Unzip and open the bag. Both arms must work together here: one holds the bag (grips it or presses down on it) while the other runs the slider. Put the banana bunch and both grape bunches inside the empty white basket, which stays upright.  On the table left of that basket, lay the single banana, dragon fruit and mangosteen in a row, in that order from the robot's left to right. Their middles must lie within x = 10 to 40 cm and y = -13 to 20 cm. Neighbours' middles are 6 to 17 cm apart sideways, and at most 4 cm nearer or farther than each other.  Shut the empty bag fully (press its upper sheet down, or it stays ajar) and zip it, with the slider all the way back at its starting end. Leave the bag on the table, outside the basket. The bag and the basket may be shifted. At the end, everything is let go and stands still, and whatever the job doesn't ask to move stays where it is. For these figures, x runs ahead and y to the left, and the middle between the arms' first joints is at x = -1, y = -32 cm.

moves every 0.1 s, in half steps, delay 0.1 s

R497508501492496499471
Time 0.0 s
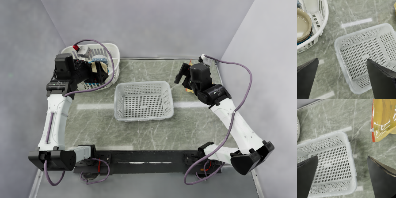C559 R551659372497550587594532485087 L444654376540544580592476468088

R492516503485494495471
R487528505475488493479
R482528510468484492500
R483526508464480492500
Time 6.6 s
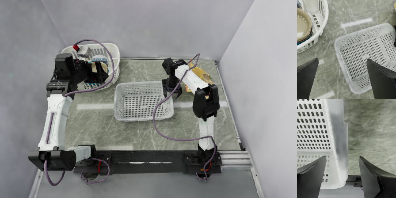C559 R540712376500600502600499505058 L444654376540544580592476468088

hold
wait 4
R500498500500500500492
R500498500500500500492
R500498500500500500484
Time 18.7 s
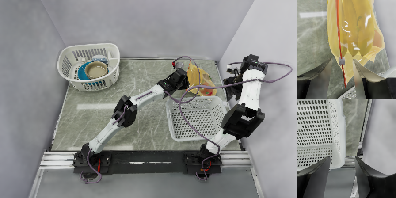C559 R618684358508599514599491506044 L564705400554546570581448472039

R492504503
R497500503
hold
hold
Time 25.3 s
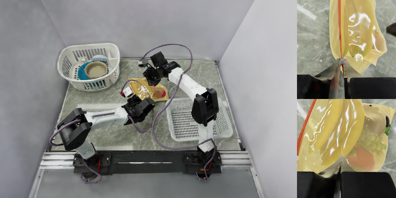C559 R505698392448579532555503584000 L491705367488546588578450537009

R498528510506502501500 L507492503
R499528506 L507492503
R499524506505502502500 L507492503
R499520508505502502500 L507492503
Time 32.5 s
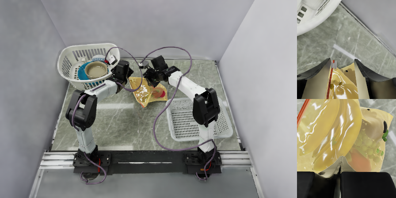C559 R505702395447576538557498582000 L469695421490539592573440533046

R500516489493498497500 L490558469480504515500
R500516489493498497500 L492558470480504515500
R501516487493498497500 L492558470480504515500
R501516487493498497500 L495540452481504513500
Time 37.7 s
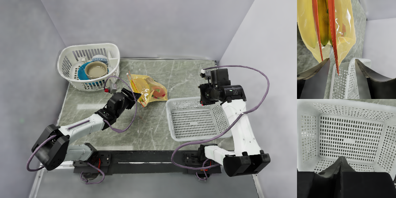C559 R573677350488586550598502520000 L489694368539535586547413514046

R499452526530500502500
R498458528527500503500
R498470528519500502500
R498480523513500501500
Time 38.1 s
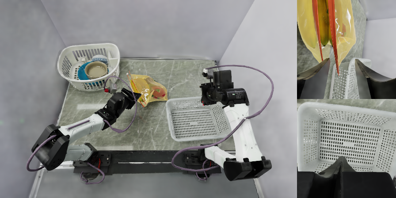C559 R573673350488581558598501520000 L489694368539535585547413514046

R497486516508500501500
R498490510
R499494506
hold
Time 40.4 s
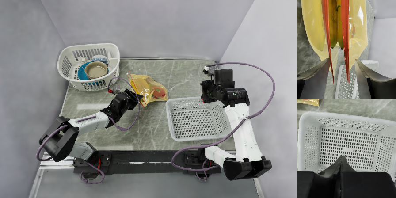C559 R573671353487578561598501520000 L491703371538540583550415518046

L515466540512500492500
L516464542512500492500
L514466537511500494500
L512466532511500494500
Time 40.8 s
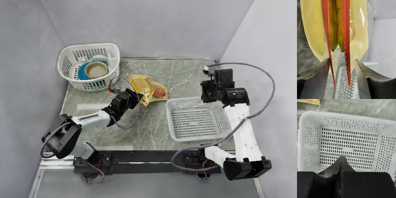C559 R573671353487578561598501520000 L492703373538540584549415518046

L509466528511500494500
L510466526511500494500
L510466526511500494500
L510466526511500494500
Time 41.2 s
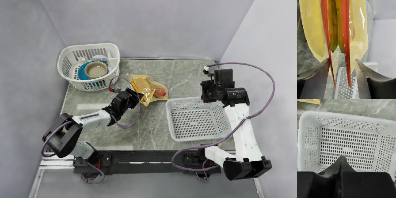C559 R573671353487578561598501520000 L493703373538539584549415518046

L508466526511500496500
L504468520509500495500
L503476512508500497500
L502486505
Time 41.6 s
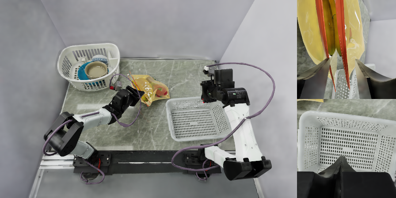C559 R573671353487578561598501520000 L494700376539536585547413515047

L499504497
L497516492
L497516492494500504500
L497516492494500504500
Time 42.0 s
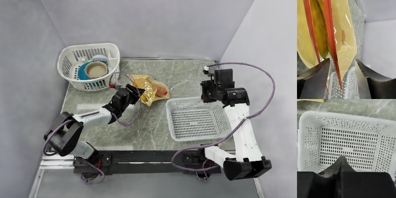C559 R573671353487578561598501520000 L494697378540532586546412512047

L497516492494500504500
L497516492494500504500
L496514494
L495510496
L497506497
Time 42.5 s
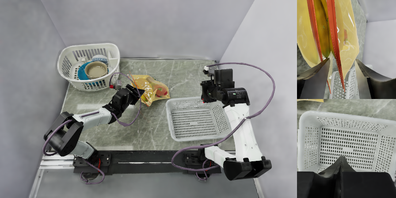C559 R573671353487578561598501520000 L494698377539534585547413513047

L499502497
hold
hold
hold
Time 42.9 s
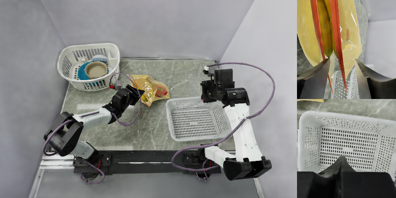C559 R573671353487578561598501520000 L494699377539535585548413514047

hold
L504498502501498498500
L506498505
L510496507501496498500
L514496508501494498500
L517496512499492497500
L519496515499492497500
L518494519499490497500
L516496518498490499500
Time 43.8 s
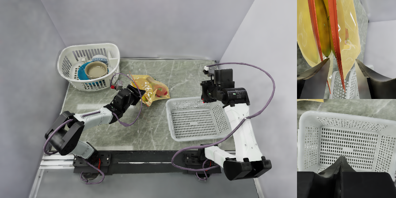C559 R573671353487578561598501520000 L495699377538535586547413515047

L513498515500492500500
L508498510500494500500
L505500509
L505500509
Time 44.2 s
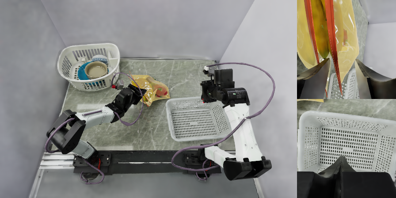C559 R573671353487578561598501520000 L496699378536536586547413516047

L507498510
L507500508
L506498507
L505498504
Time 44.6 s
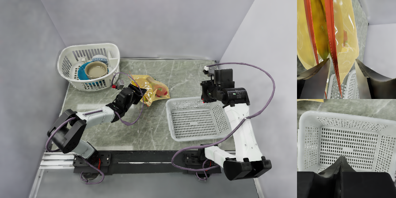C559 R573671353487578561598501520000 L497699379535536586547413517047

hold
hold
hold
hold
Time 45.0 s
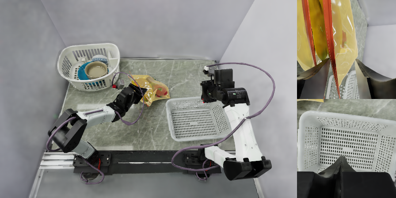C559 R573671353487578561598501520000 L497698379535535587546413517047

hold
R500500500500500500540 L511496514
R500500500500500500540 L521492527
R500500500500500500540 L536472527
R500500500500500500517 L544458520
R500500500500500500513 L551446514
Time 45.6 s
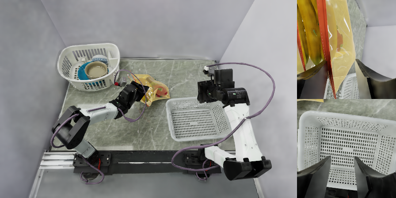C559 R573671353487578561598501520049 L502695383535535587546413517047

R500500500500500500506 L556442517
L549456518
L548468524494496504500
L550476529493496506500
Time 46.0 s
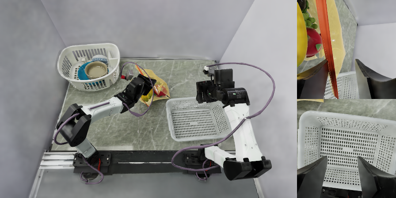C559 R573671353487578561598501520054 L512684387537532587544412514047

L551476534493498506500
L556480536496498505500
L558484537496498505500
L559488535496498505500
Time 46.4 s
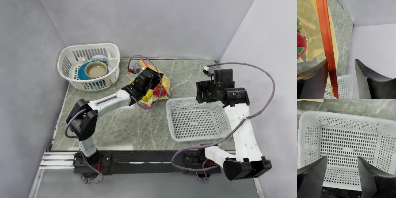C559 R573671353487578561598501520054 L523678393536533587545412515047

L562494537496498505500
L563498540496498505500
L561502541496498505500
L565508540496498505500
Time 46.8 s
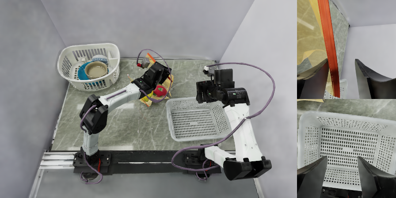C559 R573671353487578561598501520054 L533675399536533587545412515047

L565514540496498505500
L563516540496498505500
L564524538496500505500
L564530538496500505500
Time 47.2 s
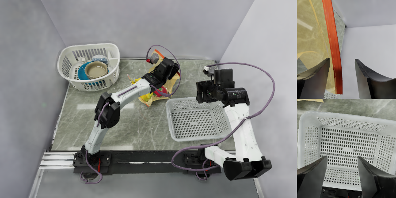C559 R573671353487578561598501520054 L545675407536533587545412515047

L555532534500500500500
L545534527504498495500
L533534519508498493500
L530518520513498486500
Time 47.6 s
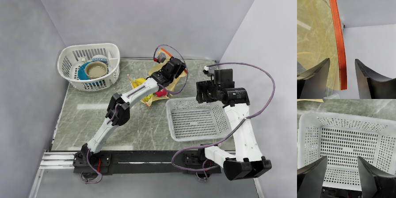C559 R573671353487578561598501520054 L554681412536533587545412515047

L503484499512498488500
L471460476509500491500
L458456468504500495500
L440444453501500503500
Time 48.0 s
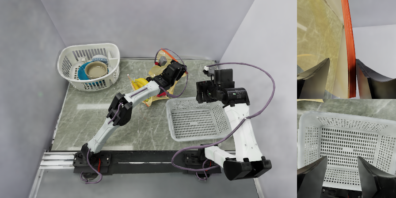C559 R573671353487578561598501520054 L554684411536530588541410513047

L435440449499500502500
L428444441498500504500
L444444455
L440446453501500503500
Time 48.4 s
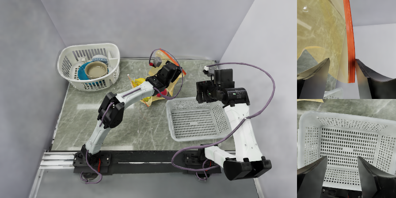C559 R573671353487578561598501520054 L547679405536532588543411515047

L435458451498500504500
L420474440494500508500
L434474452495500506500
L430470455500508511500
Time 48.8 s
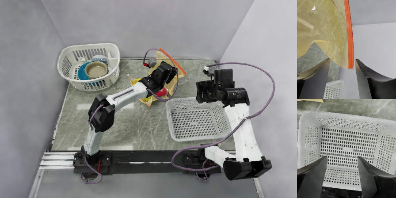C559 R573671353487578561598501520054 L538674397535535587545412517047

L423478456502516516500
L428500461500518520500
L423500461504526526500
L418498463507534532500
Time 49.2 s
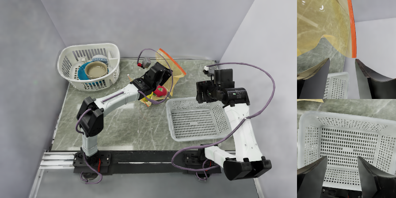C559 R573671353487578561598501520054 L529670392537536585551415514047

R477504507497492503500 L407512458509542539500
R452508513492486507500 L404514454510546542500
R427512522488480512500 L412514456509546537500
R410514525486476516500 L424518455508544536500
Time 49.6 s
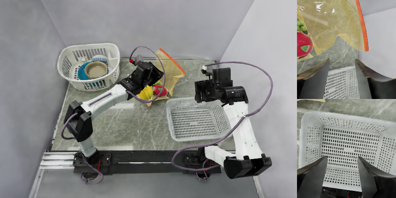C559 R570672354485579559597502523054 L517671388543540581564423504047

R408512524487478518500 L437522456507542534500
R407510526488478521500 L438528457505540533500
R405508530490476522500 L437530456504540530500
R401508534492476523500 L432528456504538530500
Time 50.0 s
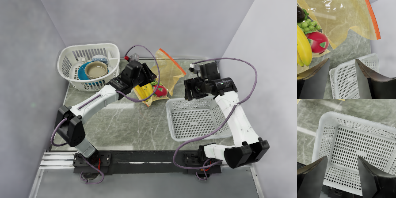C559 R556676358472583547593511535054 L507672384550544574574434490047

R400512541492474523500 L432524456506538529500
R401514543492476523500 L435524455506538529500
R404516547492476523500 L435526455505540528500
R407518550495482520500 L435528455504540530500
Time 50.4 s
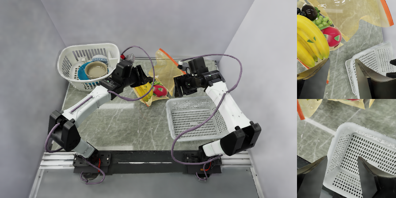C559 R545679364462584539588520543054 L498673381553548570579443479047

R411522552500488515500 L433530454504540530500
R413524553503494512500 L435532451504540530500
R418526560505498509500 L435532449503540528500
R424528566506500507500 L435530449503540528500
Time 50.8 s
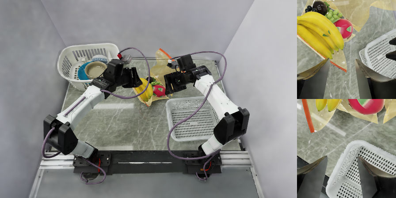C559 R531686371456583532584526548054 L488675378556555563583456465047

R430530572506502507500 L435530449503540528500
R436534574506502505500 L435532449503540528500
R440532569507502503500 L440530449501538527500
R445528563507502503500 L447530452501536522500
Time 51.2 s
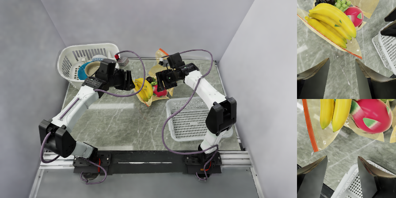C559 R522693381454583532583527548054 L478677375556560557582468453047

R454520554507502503500 L457526454500532520500
R462516544507502503500 L464520459500530515500
R467510538507502503500 L471516463501526512500
R471508531505502502500 L475512467501522507500
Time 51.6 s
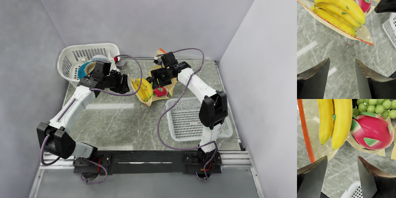C559 R517696387454583532583528548054 L473679372555566551580475446047

R473508525 L480506471502520505500
R477506522 L482506472501518503500
R479506521 L484506473499516502500
R480506520 L485506476499514502500
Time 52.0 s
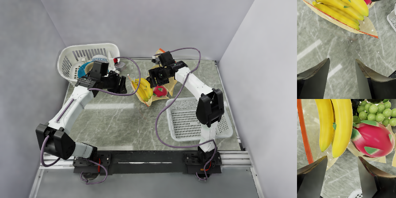C559 R514698390454582533583528548054 L470680370555568549578479441047

R480506520 L487504475499514502500
R482506516 L489502475500514500500
R485504513 L492500479501512498500
R489500510 L496496480502510496500
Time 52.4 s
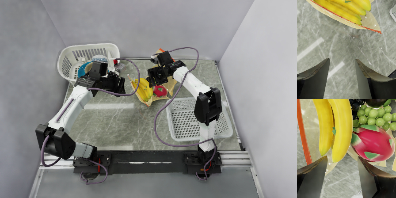C559 R512700392454582533583528548054 L468681369554570547577481439047

R490498508 L497496481500508496500
R490496508 L499496482500508496500
R490498508 L499498482500508496500
R490498507 L500498485500506496500
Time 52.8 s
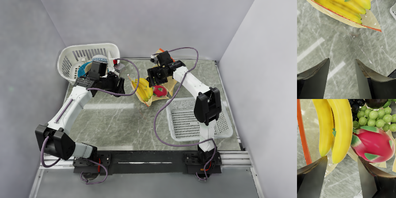C559 R512699393454582534583528548054 L468680369556569546575482437047

R494500504 L500502489499504497500
L500510491
L500514496
L499512497
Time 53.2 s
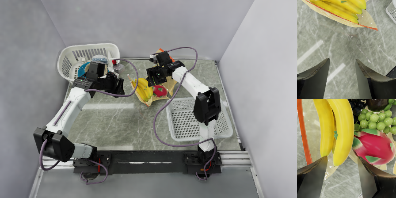C559 R511699393453581534583527548054 L468680367558568546574481435047

L499506502
L499504502
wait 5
R492518507500498500500
R483538514500496500500
R475554522
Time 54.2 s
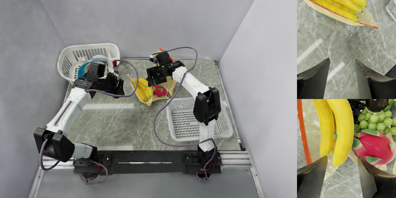C559 R511700394453581535583527548054 L468681367558568545574480435047

R470558522500494500500
R476538515
R477524516504496502500
R479514517505498502500
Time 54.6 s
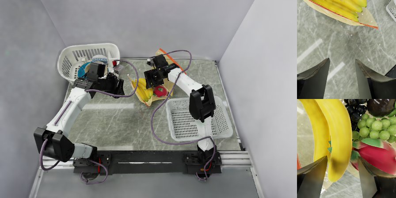C559 R507710396454583532583527549054 L468681367558568545574480435047

R479514517505498502500
R484516510
R488516508
R488514508
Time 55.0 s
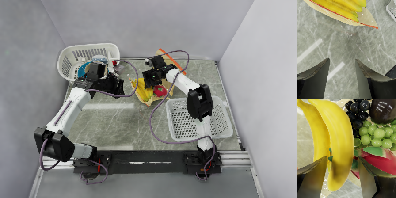C559 R505712398453582533582527550054 L468681367558568545574480435047

R488512508
R488514508
R488514508
R488514508
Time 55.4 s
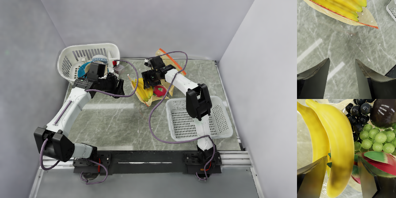C559 R503714399453582533582527550054 L468681367557569545574480436047

R491508505
R495504502
hold
hold
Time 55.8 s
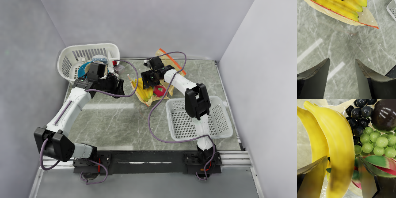C559 R503716400453582533582527550054 L467681367557569545574480436047

hold
R498500499502500501460
R498500499500500500460
R499502497500500500460
R499502497500500500468
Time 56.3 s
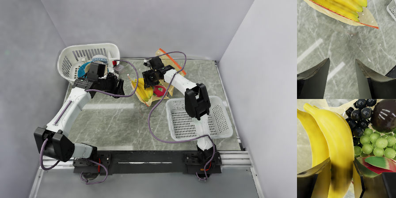C559 R502715400452581534582527550032 L467681367557568545574480436047

R501502498500500500469
R501502498500500500469
hold
hold
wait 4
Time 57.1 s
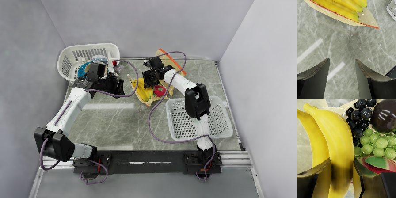C559 R502715400452581534582527550031 L468681367557568545574481436047

hold
R502500496
R502500496
R502500496
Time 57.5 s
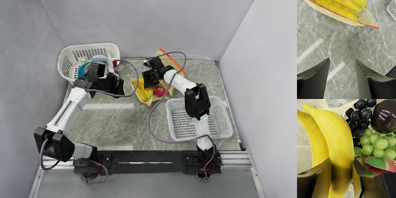C559 R502716400452581534582527550031 L468681367557568545574481436047

R502500496
R502500496
R502500496
R502476496504498502490
R502454496506498505490
R502426496510498507490
R501402498512500508490
R500376500512500508490
R498360504512500508490
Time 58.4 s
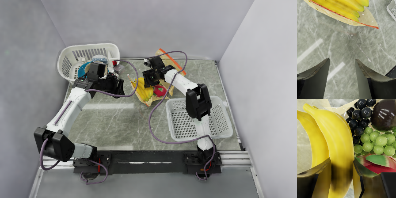C559 R503712399453581535582527550031 L468681367557568545574481436047

R494348508513498510490
R500344500513498510490
R508354486509498509490
R516364474506498507490
